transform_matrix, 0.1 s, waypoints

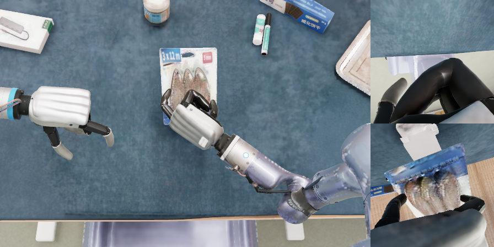R 414 -34 133, 93 -2 -38, 12 96 25, 92, tips 15 77 132, 8 152 141, -6 83 88, -24 75 84, -40 78 72. L 274 171 163, -43 -35 -83, 23 -93 28, 76, tips -17 80 132, -8 141 145, 6 79 94, 21 77 75, 36 81 62. Camera -1 1 870, 43 -3 -90, 2 -100 4
right matrix: -0.359 0.124 0.925 0.414 0.276 0.961 -0.022 -0.034 -0.892 0.248 -0.379 0.133; gripper: 0.092; thumb: 0.015 0.077 0.132; index: 0.008 0.152 0.141; middle: -0.006 0.083 0.088; ring: -0.024 0.075 0.084; little: -0.040 0.078 0.072
left matrix: 0.871 0.232 -0.432 0.274 0.074 -0.933 -0.352 0.171 -0.485 0.275 -0.830 0.163; gripper: 0.076; thumb: -0.017 0.080 0.132; index: -0.008 0.141 0.145; middle: 0.006 0.079 0.094; ring: 0.021 0.077 0.075; little: 0.036 0.081 0.062

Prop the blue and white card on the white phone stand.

right matrix: -0.344 0.122 0.931 0.418 0.278 0.960 -0.023 -0.030 -0.897 0.251 -0.365 0.129; gripper: 0.047
left matrix: 0.872 0.231 -0.431 0.274 0.074 -0.933 -0.352 0.171 -0.483 0.276 -0.831 0.164; gripper: 0.080; thumb: -0.017 0.081 0.131; index: -0.008 0.140 0.145
